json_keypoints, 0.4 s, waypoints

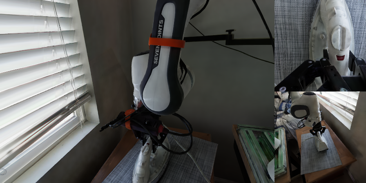R 393 -68 105, 1 -1 -100, 98 -18 1, 35. Camera 270 359 509, 32 -87 -37, -95 -32 -6
{"arm": {"points": [392.7, -67.2, 224.7, 366.3, -63.4, 104.5, 420.4, -73.3, 104.9]}}

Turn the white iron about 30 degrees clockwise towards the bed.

{"arm": {"points": [392.9, -67.6, 224.7, 353.0, -60.8, 104.6, 433.4, -75.0, 104.8]}}
